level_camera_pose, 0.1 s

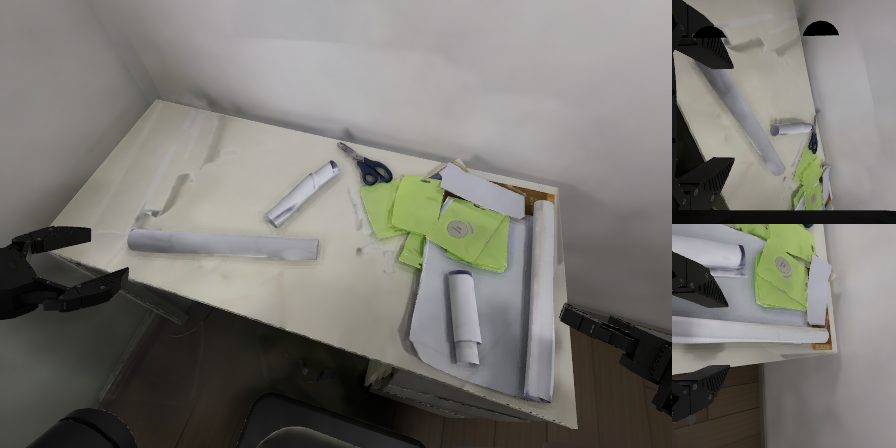R 426 570 144, 5 82 57, 96 12 -25, 74. L -365 510 240, 52 60 61, 77 -2 -63, 108. Camera 701, 0 87 50, 100 0 0
R606642286505582557596512475074 L409627310552560561577498437108

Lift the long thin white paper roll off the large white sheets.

R601646285509584553595509469074
